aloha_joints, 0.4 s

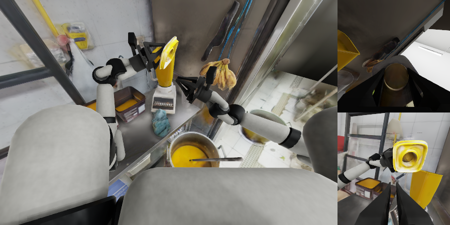R joints -18 59 -40 -133 37 -24 -12, 458 17 324, 39 86 32, 86 -46 19, 12. L joints -13 14 16 -118 103 66 -10, 535 80 407, 34 -89 31, -69 -1 73, 51. Torso joints 705. Base. Camera 66 60 544, 69 0 -72, 0 -100 1
[-0.222, 0.246, 0.283, -2.064, 1.798, 1.161, -0.168, 0.57, -0.309, 1.027, -0.703, -2.320, 0.651, -0.414, -0.210, 0.13, 0.705, 0.000, 0.000, 0.000]

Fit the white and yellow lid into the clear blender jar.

[-0.326, 0.340, 0.292, -2.084, 1.743, 1.206, -0.071, 0.12, -0.322, 1.071, -0.775, -2.403, 0.644, -0.197, 0.003, 0.02, 0.705, 0.000, 0.000, 0.000]
